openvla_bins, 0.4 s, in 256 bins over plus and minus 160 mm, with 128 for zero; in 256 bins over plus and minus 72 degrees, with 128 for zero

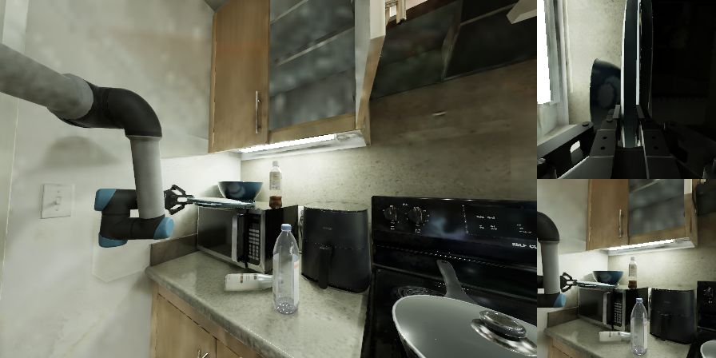R -360 94 773, 69 9 72, -4 100 -8, 14. Camera 370, 1 -100 6

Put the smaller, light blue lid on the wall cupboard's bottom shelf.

128 119 128 129 128 128 1
